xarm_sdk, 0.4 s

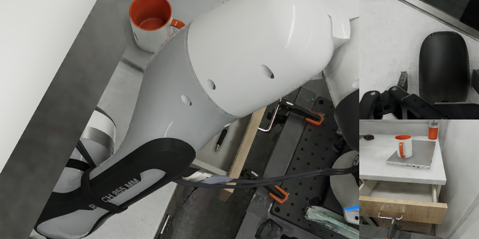R 533 327 200, -12 22 -97, 87 50 0, 83. Camera 294 311 1058, 13 -27 -95, -90 -43 0
arm.set_servo_cartesian([532.8, 326.8, 199.6, 179.8, -14.6, 119.9])
arm.set_gripper_position(849)

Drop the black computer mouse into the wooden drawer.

arm.set_servo_cartesian([536.7, 330.1, 193.9, 180.0, -14.4, 120.0])
